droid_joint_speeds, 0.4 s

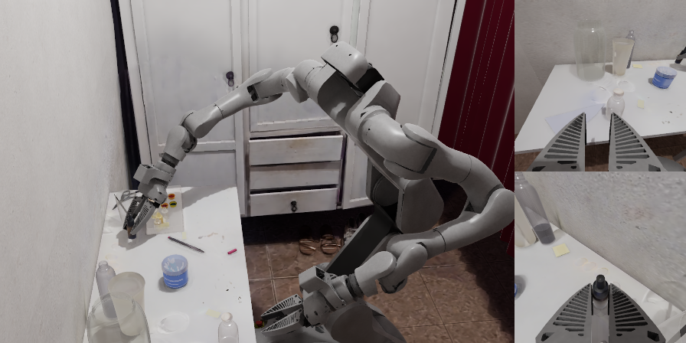R joints -70 -66 2 -102 52 -28 16, 551 -368 71, 67 30 -67, 41 -91 0, 28. L joints 114 13 -25 -149 -12 28 -29, 339 230 138, 76 -35 -55, -42 -91 0, 41. Base. Camera 777 1143 1299, -34 -75 -56, -91 41 0

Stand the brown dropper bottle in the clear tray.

[-1.28, 0.10, 1.27, -0.33, 0.01, 0.30, 0.24, 0.83, 0.00, 0.00, 0.00, 0.00, 0.00, 0.00, 0.00, 0.65, 0.000, 0.000, 0.002]
